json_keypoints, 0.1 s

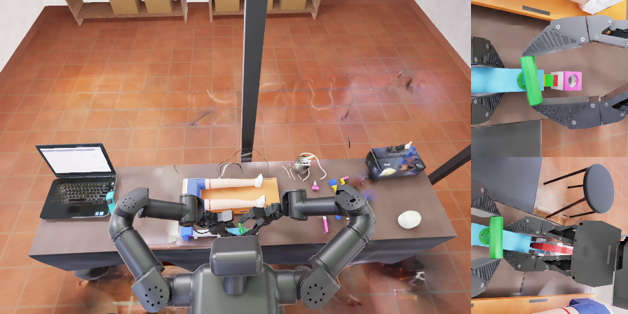R 297 -52 68, -14 63 -76, 98 21 -1, 55. L 294 -3 23, 0 -50 -86, -100 -1 1, 30. Camera -82 -1 1339, 53 -2 -84, -4 -100 0
{"right": {"points": [313.8, -128.0, 159.3, 260.1, -60.2, 68.0, 333.9, -44.3, 67.6]}, "left": {"points": [294.4, 57.8, 126.5, 269.3, -2.8, 22.9, 319.2, -2.3, 22.5]}}

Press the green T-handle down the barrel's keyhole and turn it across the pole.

{"right": {"points": [299.1, -131.0, 160.2, 262.5, -54.9, 68.9, 327.4, -51.8, 68.5]}, "left": {"points": [294.4, 57.8, 126.5, 274.9, -2.7, 22.9, 313.6, -2.2, 22.6]}}
